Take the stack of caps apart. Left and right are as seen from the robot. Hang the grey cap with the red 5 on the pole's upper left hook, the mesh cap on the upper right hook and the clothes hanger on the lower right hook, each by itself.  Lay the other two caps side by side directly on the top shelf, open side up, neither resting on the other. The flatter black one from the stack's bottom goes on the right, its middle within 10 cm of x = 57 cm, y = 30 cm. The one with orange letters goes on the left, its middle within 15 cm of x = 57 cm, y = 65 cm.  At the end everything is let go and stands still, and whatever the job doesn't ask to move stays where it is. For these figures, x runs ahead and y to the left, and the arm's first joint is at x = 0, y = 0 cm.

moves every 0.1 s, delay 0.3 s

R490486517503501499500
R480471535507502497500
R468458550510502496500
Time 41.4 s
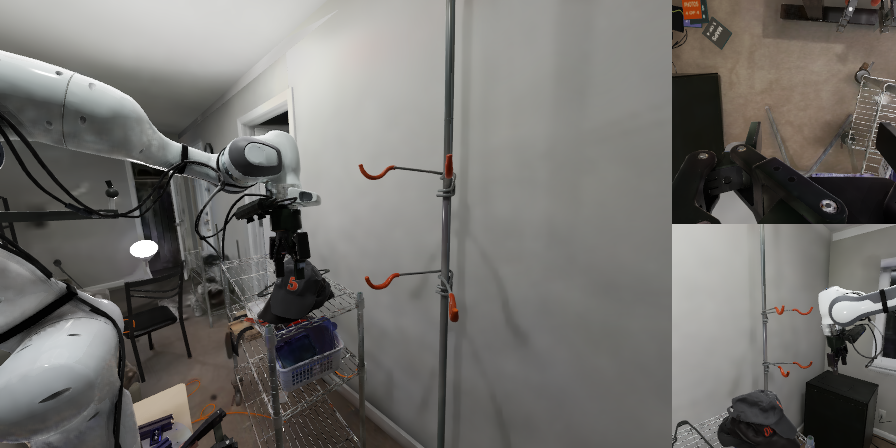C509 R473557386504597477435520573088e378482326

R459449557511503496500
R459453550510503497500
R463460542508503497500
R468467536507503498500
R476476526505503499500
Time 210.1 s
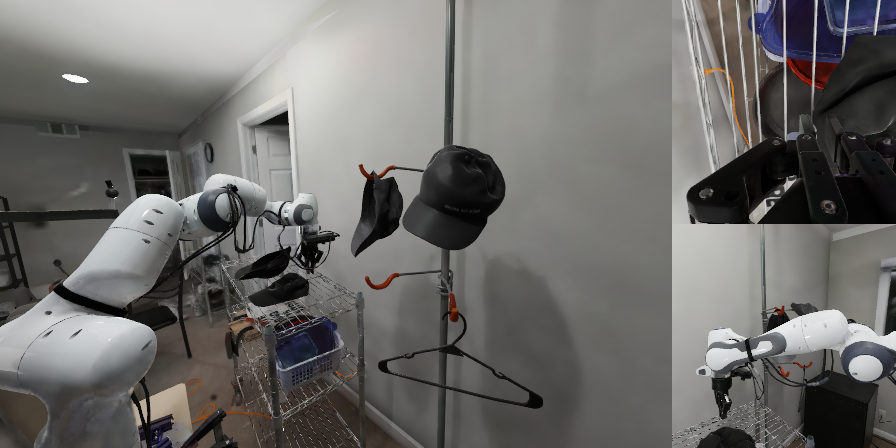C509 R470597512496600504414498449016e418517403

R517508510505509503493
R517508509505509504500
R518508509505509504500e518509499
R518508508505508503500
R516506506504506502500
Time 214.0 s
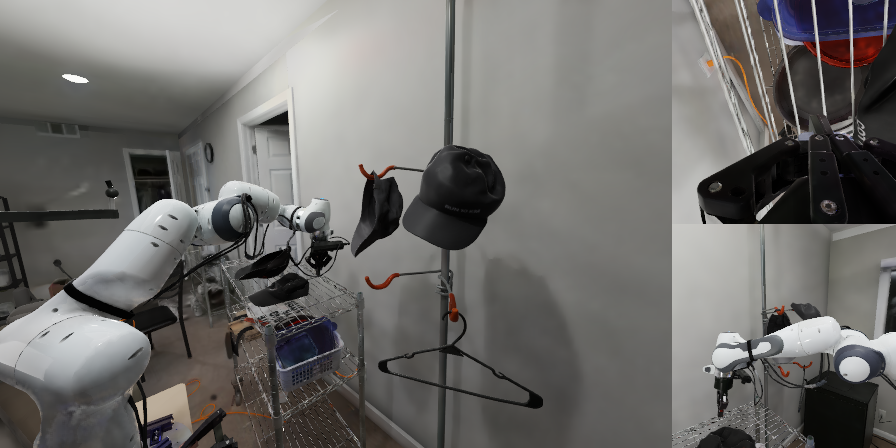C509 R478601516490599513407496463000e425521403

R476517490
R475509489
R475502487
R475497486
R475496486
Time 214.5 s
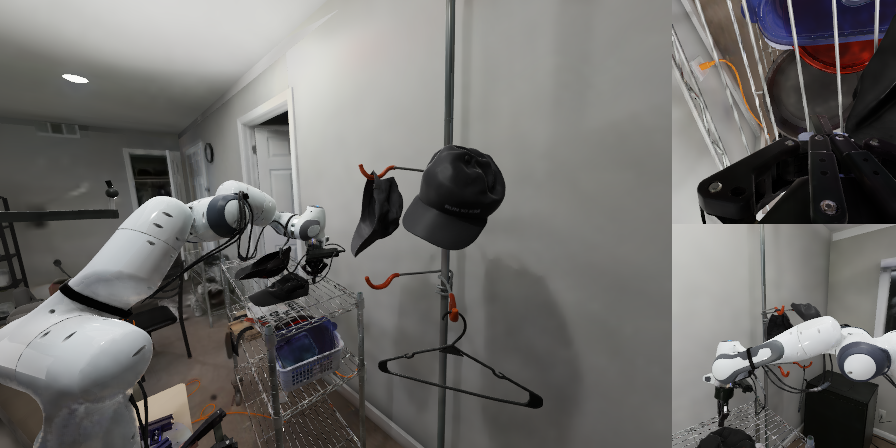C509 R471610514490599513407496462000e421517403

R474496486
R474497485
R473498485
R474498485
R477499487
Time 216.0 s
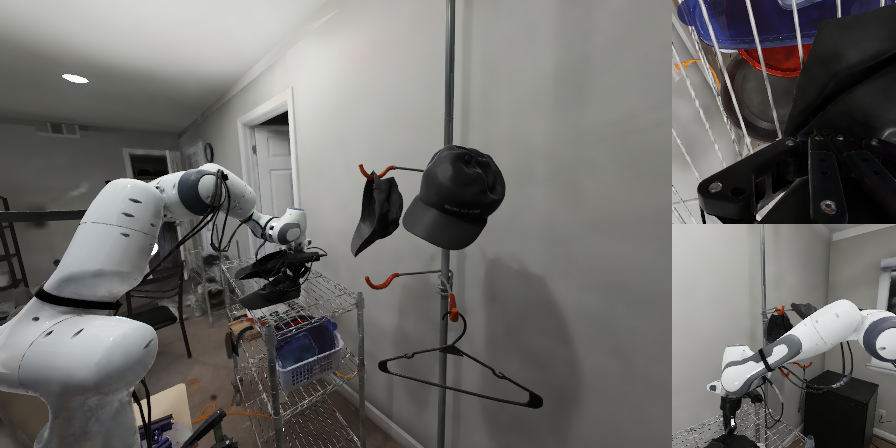C509 R452609505490599514407496462000e412503394

R495501499
R496502499
R496502500
R496502500
R496502500
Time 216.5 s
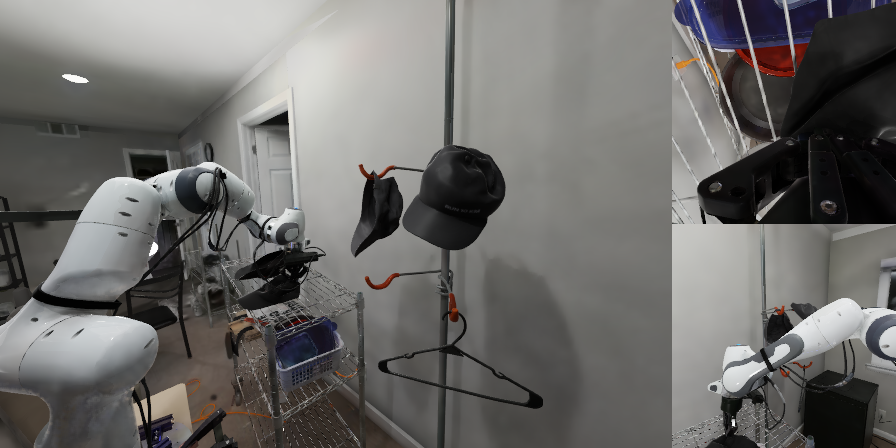C509 R452609504490598514407496462000e411503393

R496501500
R496501500
R506488504
R517475508
R520452509
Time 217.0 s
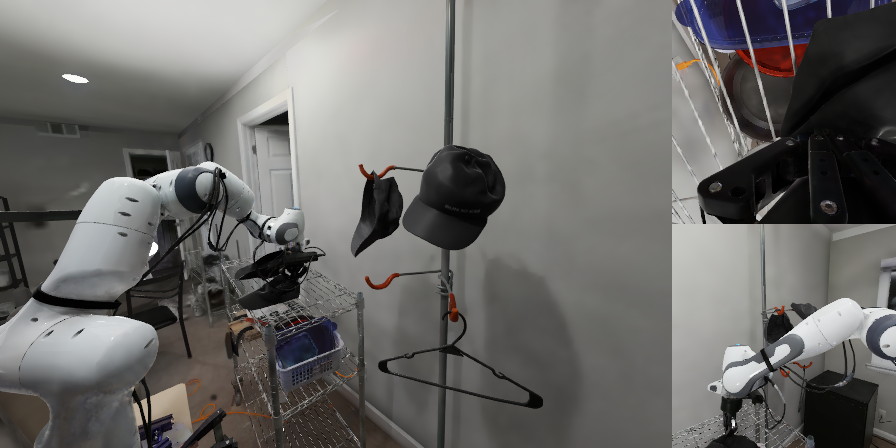C509 R451609504491599514407496463000e411502393

R522431510
R515421503498494498500
R507419496495489496500
R497433489492483493500
R492448485490479491500
R494469491493483493500
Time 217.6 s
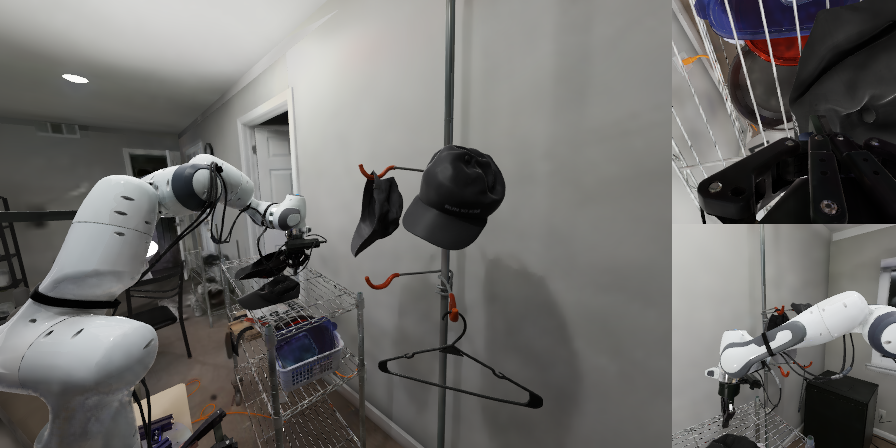C509 R453590505491599512409496459000e411500390

R499484497496488496500
R506493500498493499500
R511496501499495500500
R512495501499496500500
R512495502499497500500
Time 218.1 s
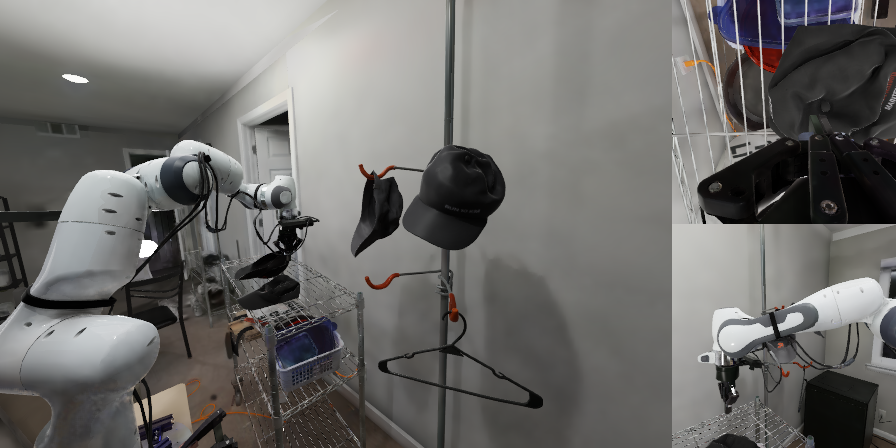C509 R449578501497600503415499447000e408497387

R511495503
R508497504
R504499505
R501501504
R499502503
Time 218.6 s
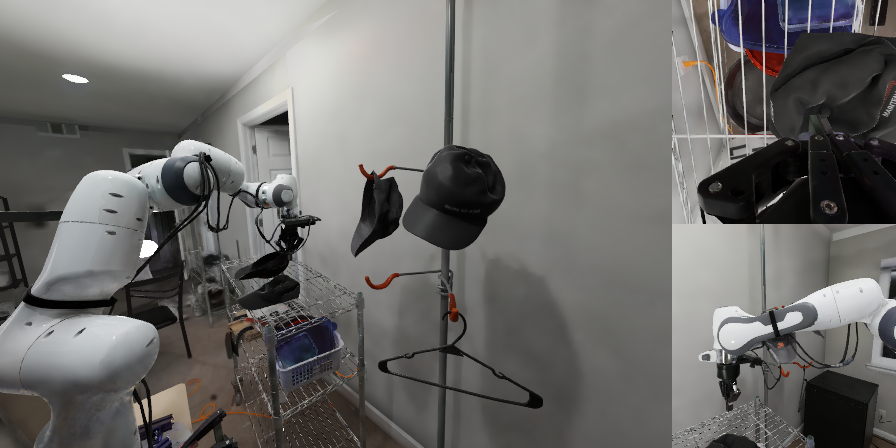C509 R451577501497600502417499444000e409497388

R498501501
R498500500
R498499499
R498499499
R498499499
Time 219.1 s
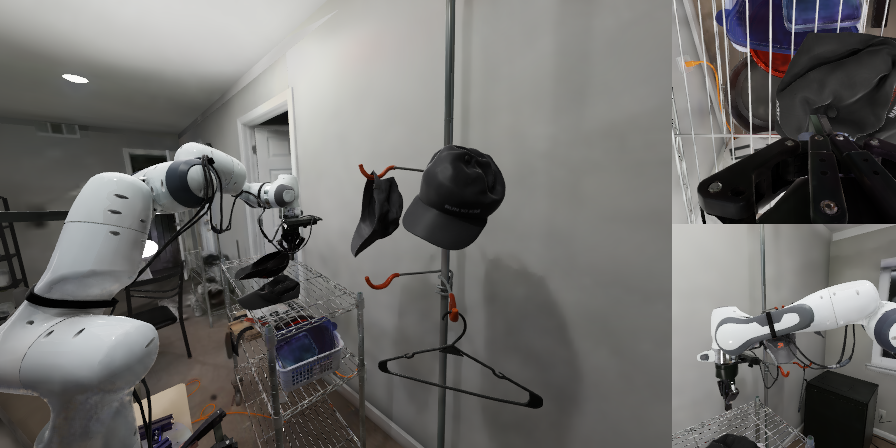C509 R452577502497600502417499444000e409499389

R498499499
R498499499
R498499499
R498499499
R498499499
R498499499
R498499499
R498499499
R498499498
R491495492497493497500
R484492486493487495500
R479490480489480492500
R478490477487477489500
R479492477486476488500
R481494477486476488500
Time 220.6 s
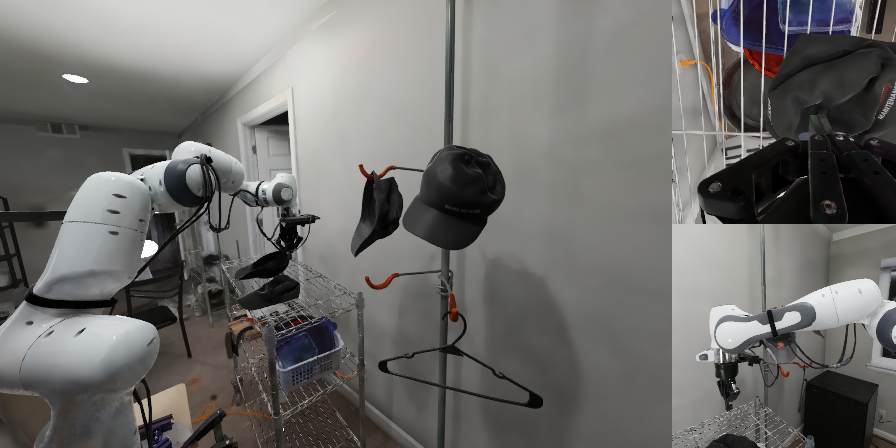C509 R448575499499600497422497437000e408498388

R482497477486476489500
R483499477485476489500
R483501477485476489500
R483501477485476489500
R482502478485476489500
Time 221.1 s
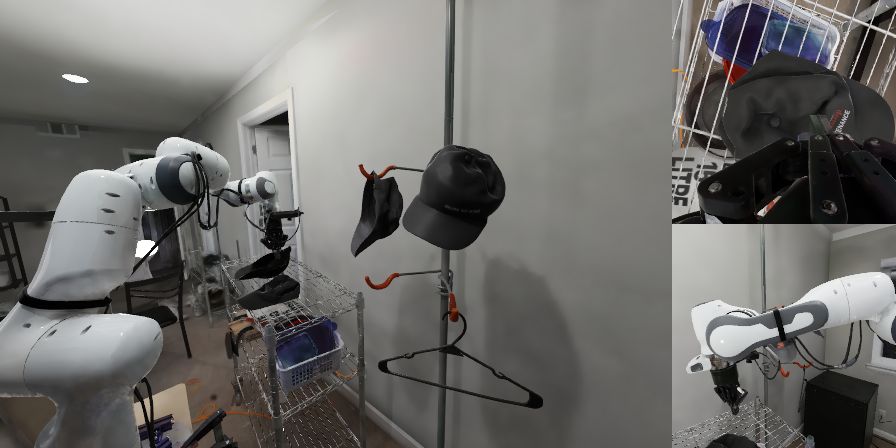C509 R437573491514597481442493419000e402496387

R482502479484476489500
R483503480484476489500
R483504481484476489500
R484504483484476489500
R484504483484476488500
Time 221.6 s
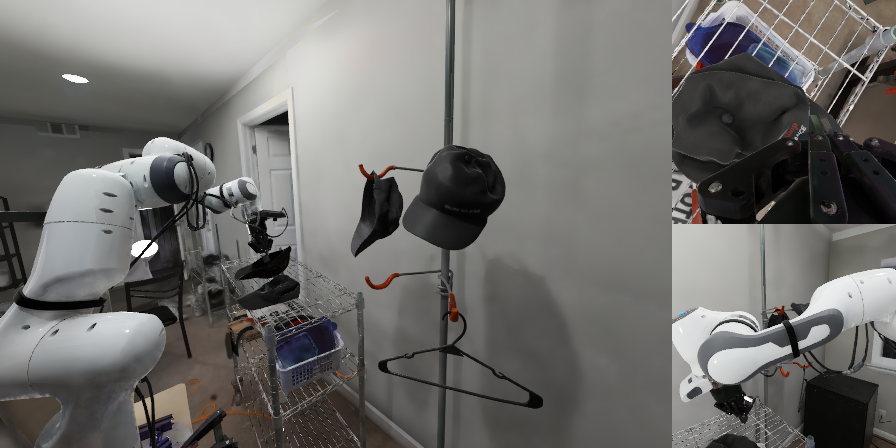C509 R428574484532590469465480408000e396496387

R484504485485476488500
R483505486485476488500
R483506487484476489500
R484505487484476489500
R485506489484476488500
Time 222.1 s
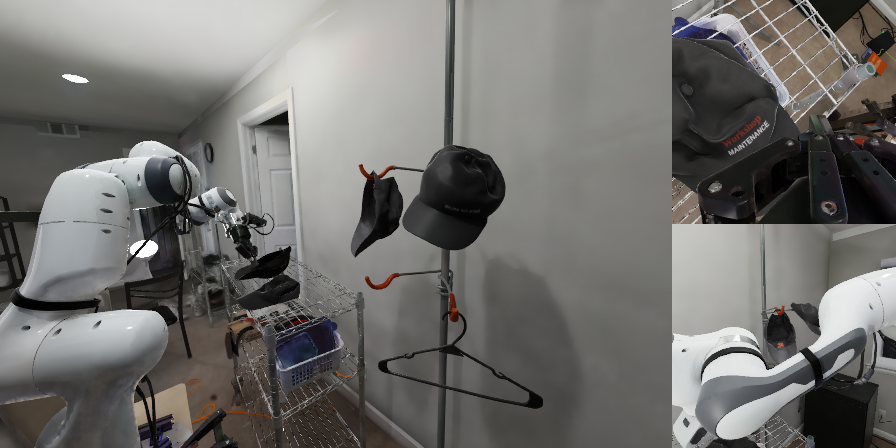C509 R420576478550579464485466407000e391496386

R485506490484477488500
R485508492484477488500
R485508493484477488500
R486510496484477488500
R486511497483476487500
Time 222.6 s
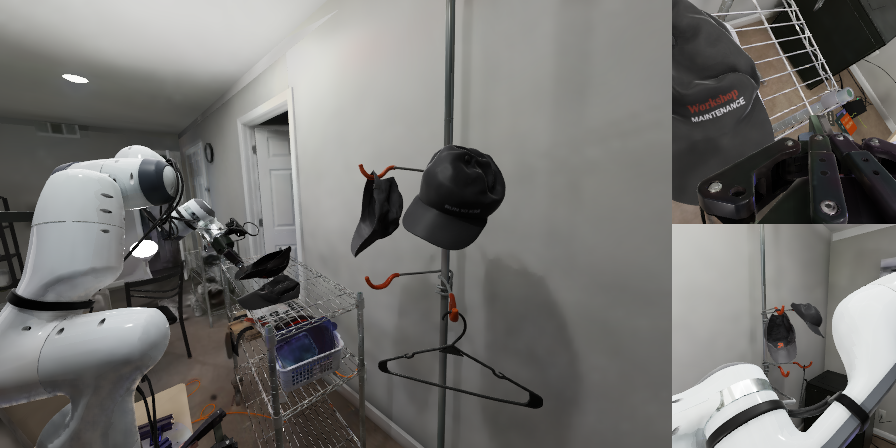C509 R411579472570563466506447415000e384496385

R486513499483477487500
R486513500483477487500
R486514501483477487500
R486514502483477487500
R487515503483477486500
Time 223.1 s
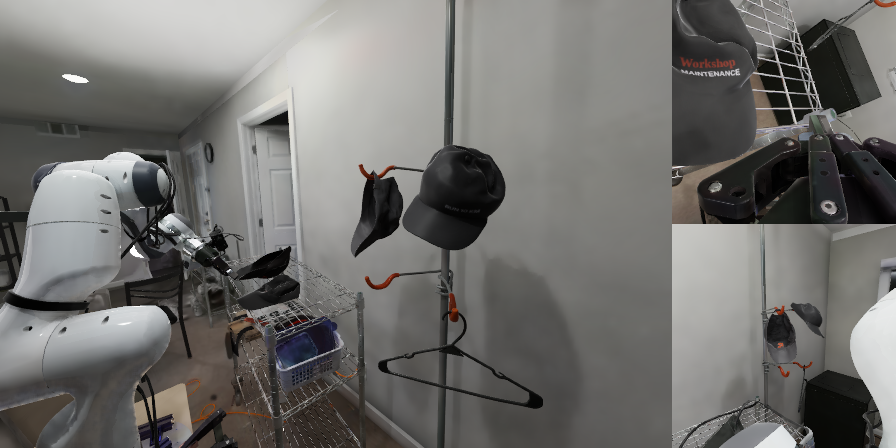C509 R404583468585546475518430431000e379497384

R487516504483477486500
R488518505483477486500e491509507
R489519506483477486500e491509508
R491520507483478486500
R493522508483478486500
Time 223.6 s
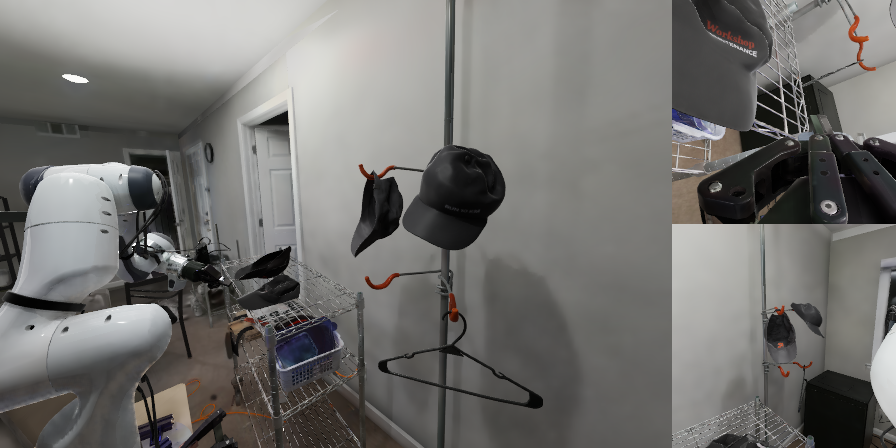C509 R399589466595529491521415452000e373499385

R496523510483479486514
R496525511483479486510
R497526511483480487524
R497525512484482489515
R497523512486484491514
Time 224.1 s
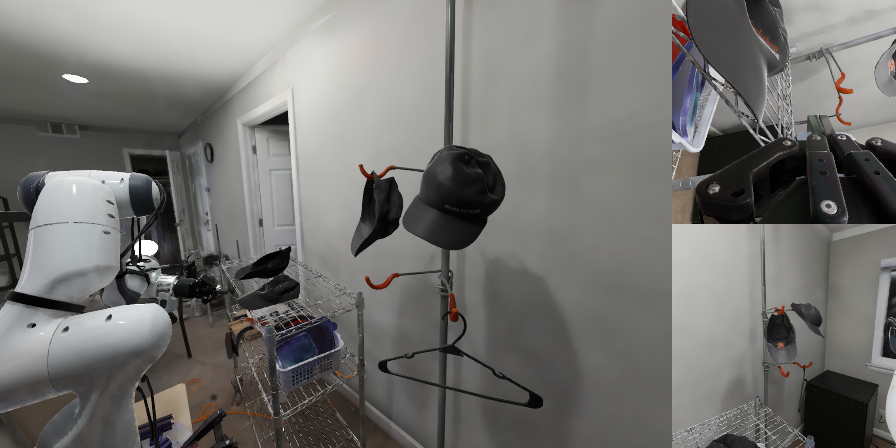C509 R397596466599512511514404474013e370502387

R497521512489486493521
R496519512490488495517
R496518511491489496514
R496517511491490497500
R496517511492490497500
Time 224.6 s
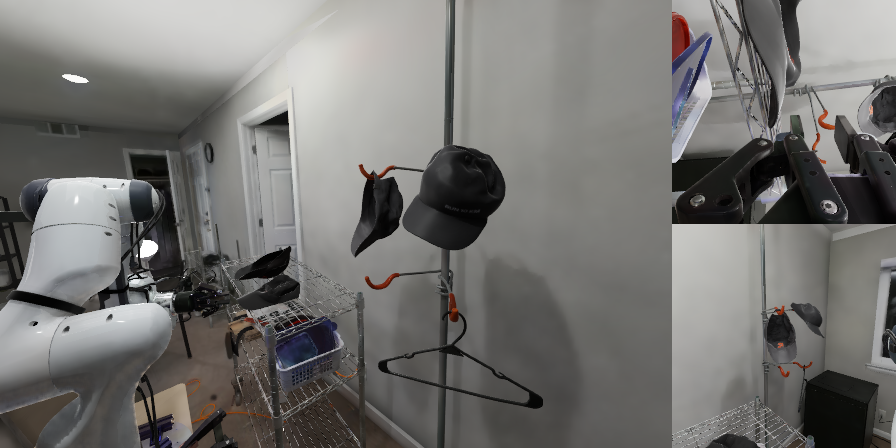C509 R397602467597502524504401490040e368505389

R496517511492491497500
R496514510494492498500
R495512509495494499500
R495510509496495500500
R495508510497495500500
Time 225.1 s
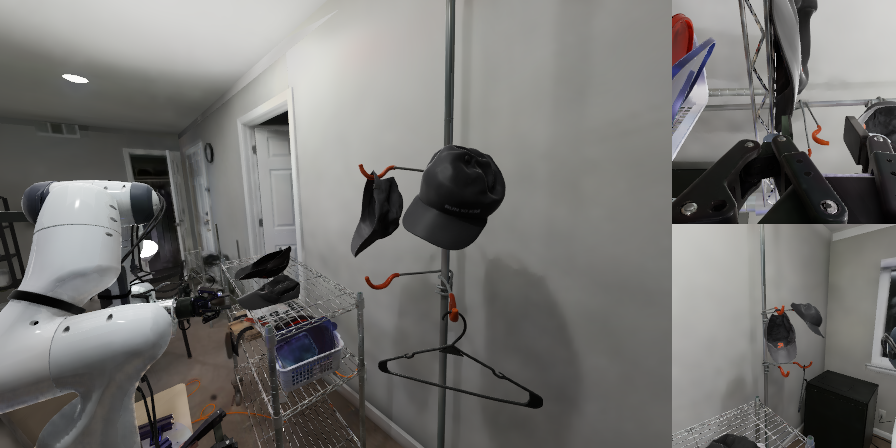C509 R398605468595499531500400497045e367506390

R495508510497495501500
R495508510497495501500
R497507507497496500500
R498505504
R500503502
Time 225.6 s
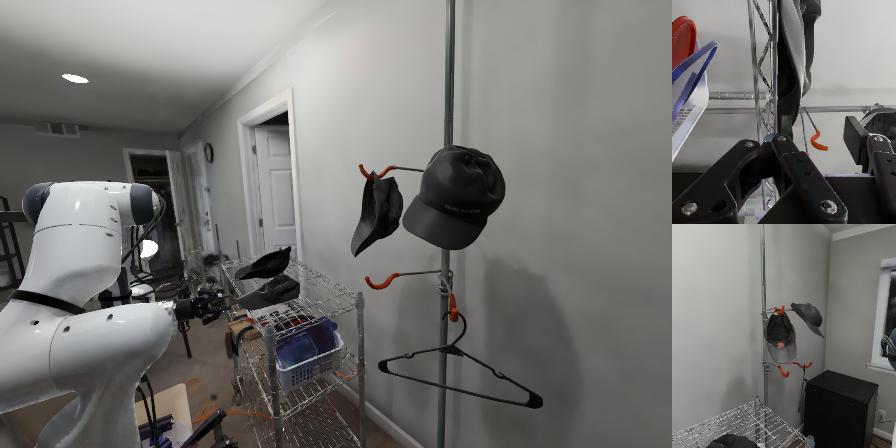C509 R397606469594499533500400499045e367507391

hold
hold
hold
hold
R509499504
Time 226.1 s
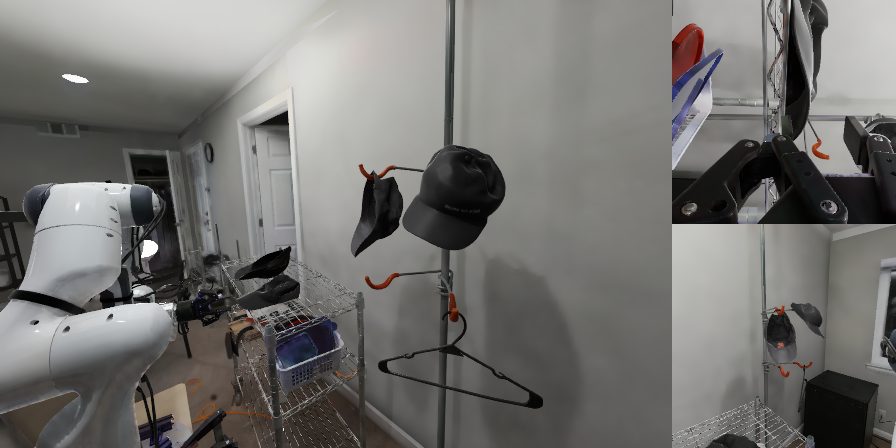C509 R397608470593499536499400501045e366507391

R518499508
R518499508
R521499507
R520500506
R519500505
R515498503
R511495502
R507492501
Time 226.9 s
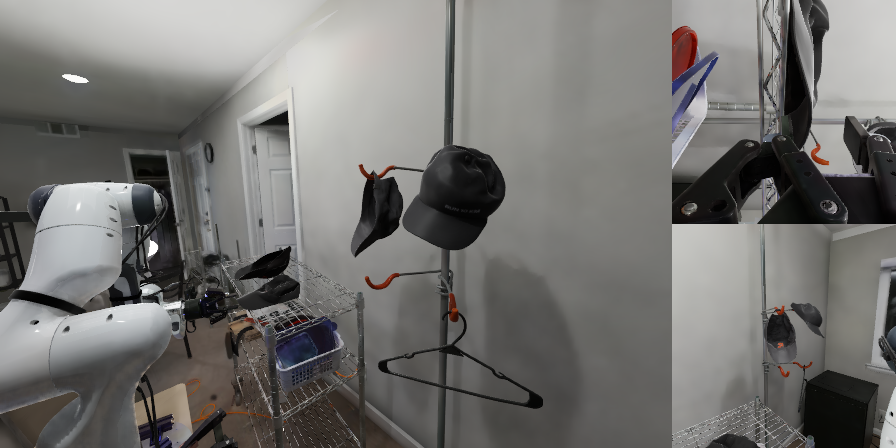C509 R403607473593498536498400500045e368507392

R505490500
R507490500
R510491500
R511493500
R511495500
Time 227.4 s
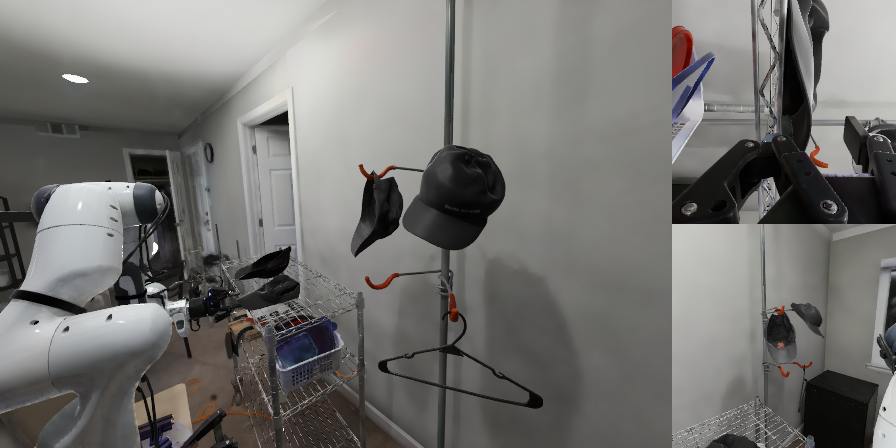C509 R405606475593498536498400500045e369507392

R509496499
R506496499
R504497498
R504497498
R504497498
